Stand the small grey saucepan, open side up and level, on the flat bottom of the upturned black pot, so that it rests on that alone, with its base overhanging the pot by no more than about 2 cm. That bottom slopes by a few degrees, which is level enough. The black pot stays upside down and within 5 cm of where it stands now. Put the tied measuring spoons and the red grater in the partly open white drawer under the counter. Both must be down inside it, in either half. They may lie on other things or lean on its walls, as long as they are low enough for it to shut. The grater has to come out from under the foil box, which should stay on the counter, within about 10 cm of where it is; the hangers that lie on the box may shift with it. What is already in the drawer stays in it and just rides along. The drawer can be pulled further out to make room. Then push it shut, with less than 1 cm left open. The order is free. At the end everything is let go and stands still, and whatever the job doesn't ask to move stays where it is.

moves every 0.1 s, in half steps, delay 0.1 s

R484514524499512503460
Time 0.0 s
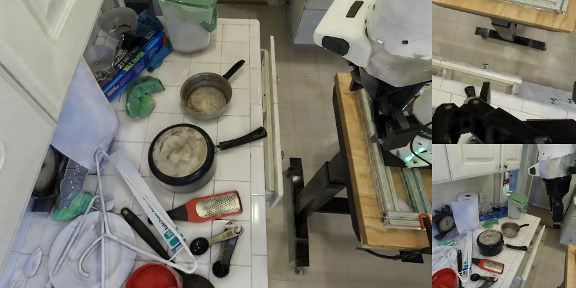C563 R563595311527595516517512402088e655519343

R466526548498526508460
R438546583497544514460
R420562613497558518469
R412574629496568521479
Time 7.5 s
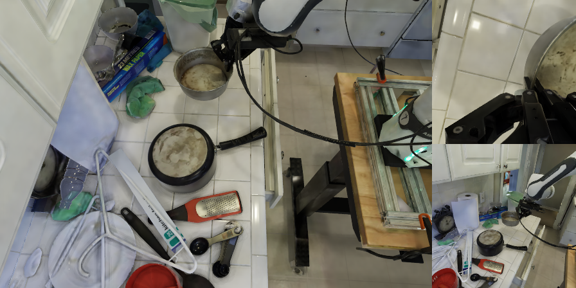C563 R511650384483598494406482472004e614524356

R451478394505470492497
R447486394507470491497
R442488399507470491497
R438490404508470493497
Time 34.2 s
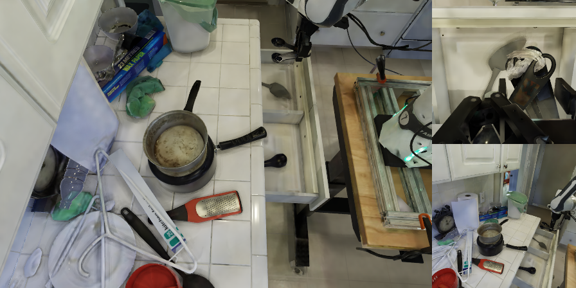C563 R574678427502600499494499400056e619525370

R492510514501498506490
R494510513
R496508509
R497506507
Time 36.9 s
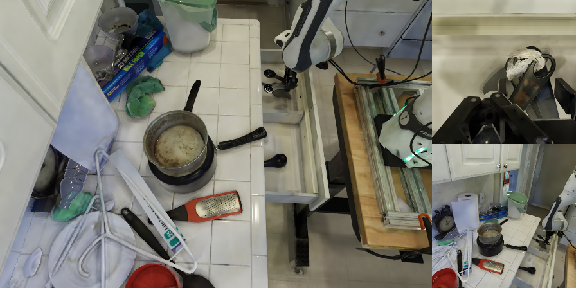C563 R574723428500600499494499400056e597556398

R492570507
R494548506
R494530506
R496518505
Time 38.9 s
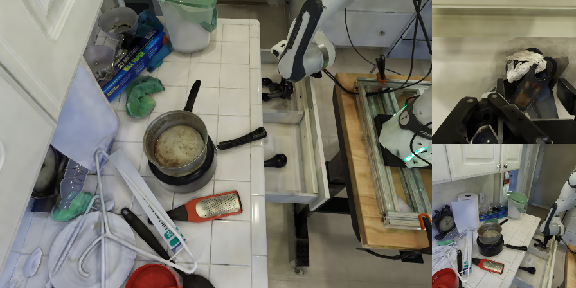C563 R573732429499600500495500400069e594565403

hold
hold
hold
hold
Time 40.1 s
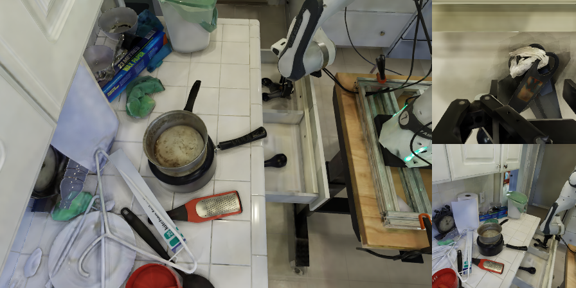C563 R572728430498600501494501400072e596561400

R512330486
R518316480497500495500
R519312470497500495500
R519314461497498495500
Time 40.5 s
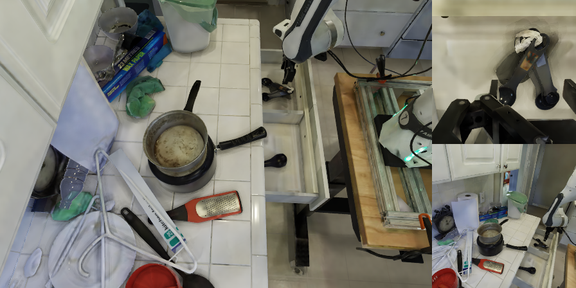C563 R571706433498600502494502400072e602545390

R508332423495496496500
R500348391495494496500
R488380351495492496500
R482406325496492498500
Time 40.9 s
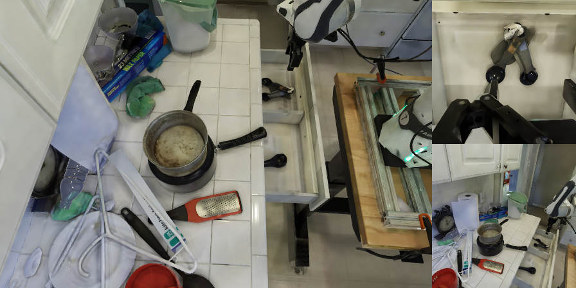C563 R568685424499600502497502400072e612529374

R477424313495492499500
R479434312496490498500
R480436317496490498500
R478436322496490498500
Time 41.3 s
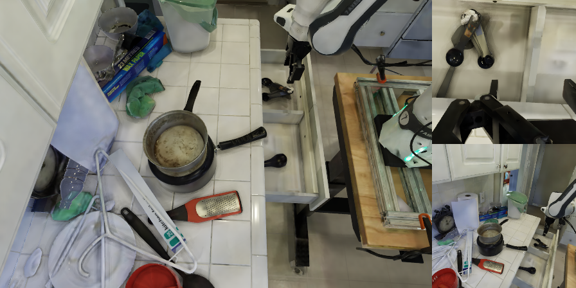C563 R562676398499600501502501400072e622522360

R477434325497490499500
R477434328499490498500
R477438328499490498500
R475440329498490497500
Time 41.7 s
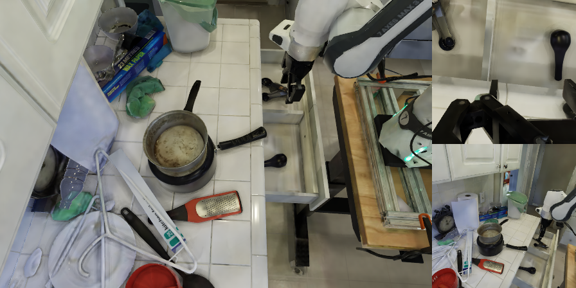C563 R555668373498600501508501400072e631519350

R470446332496490498500
R463452331495490499500
R449458332495490499500
R440464333493488497500
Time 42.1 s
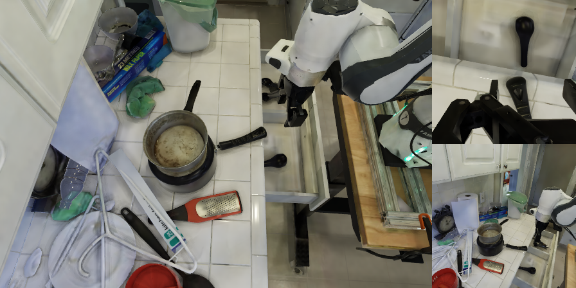C563 R548661349496600502515503401072e636519344

R430472332493488497500
R421482333493488497500
R414494335492486495500
R407504339492484495500
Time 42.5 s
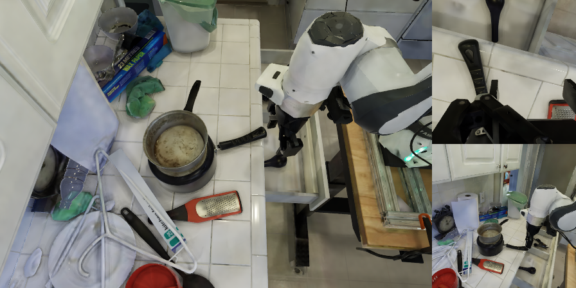C563 R537655326492600501522503403072e632519342

R401510345494484494500
R396514348497482495500
R381522362497482495500
R366528373500480496500
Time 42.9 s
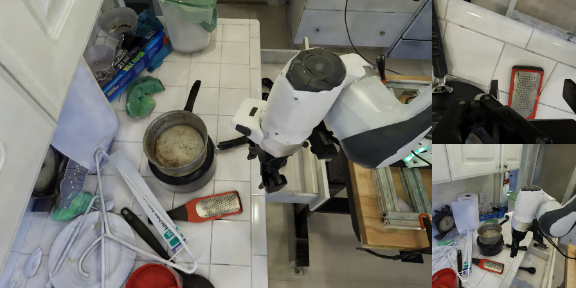C563 R523655304489599499531502405072e617523341

R349536403501480495500
R339544428504480495500
R352546455504484495500
R369546471504486495500
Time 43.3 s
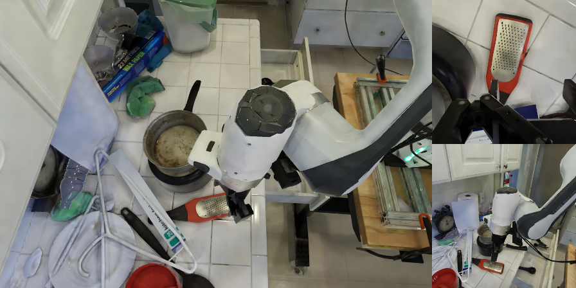C563 R502657293487599498540503408072e600531340

R415536478503490493500
R453524484505492492500
R482512485505492492500
R496504489506492494500
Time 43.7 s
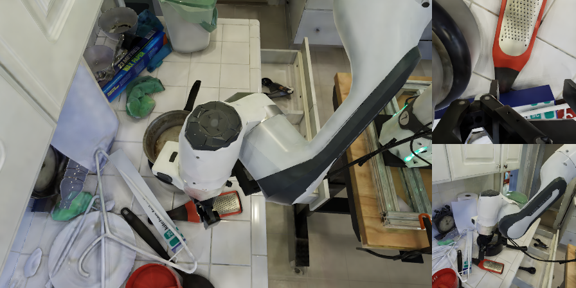C563 R491662292488599497541503409072e589538340

R501502490504492495500
R503502493504494495500
R504504495504496495500
R502504496
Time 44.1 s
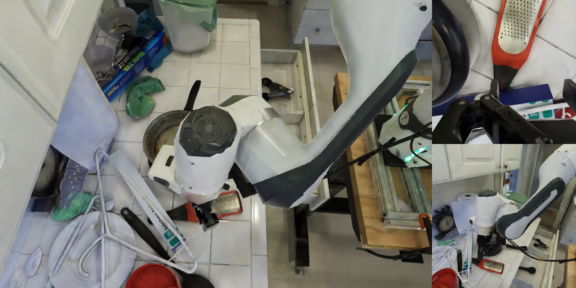C563 R491661291489599499543504410072e589539339

R501504497
hold
hold
hold
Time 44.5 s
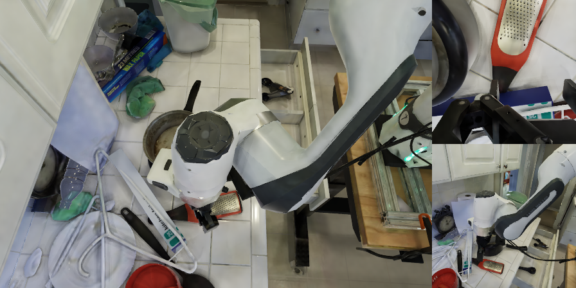C563 R491662291490599500544504410072e588539338

hold
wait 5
R482520501502488496500
R463542504508478493500
R445566505511470491500
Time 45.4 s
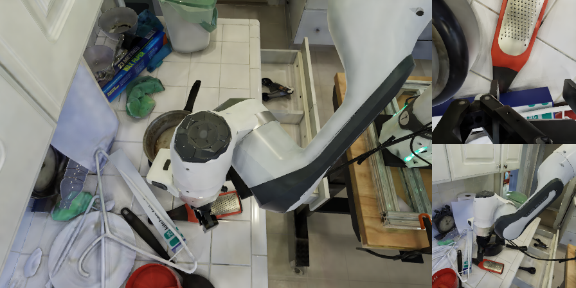C563 R491663291491600500546504411072e587541338

R429584505513466490500
R430592504511472496500
R439592504510482497500
R454584504507490500500
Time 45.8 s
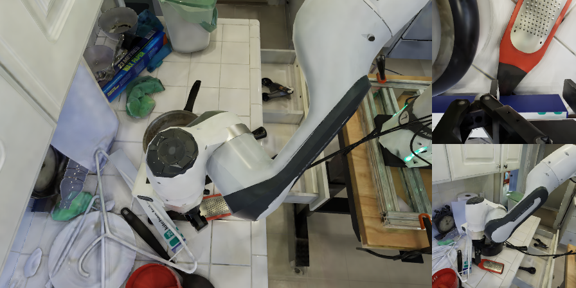C563 R484672291496600502558504419072e579549337

R465572504507494503500
R473560505507496503500
R474554504505496504500
R476546503504496507500
